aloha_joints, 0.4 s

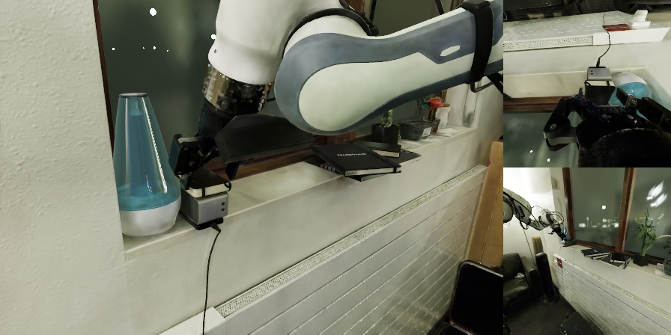R joints 27 44 7 -63 -29 129 52, 764 392 82, 49 -5 -87, 10 100 -1, 80. Camera 317 683 278, 72 -62 -31, -65 -76 0
[0.468, 0.766, 0.119, -1.096, -0.503, 2.244, 0.904, 0.91]

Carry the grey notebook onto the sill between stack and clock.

[0.382, 0.454, 0.143, -1.517, -0.468, 2.440, 0.926, 0.45]
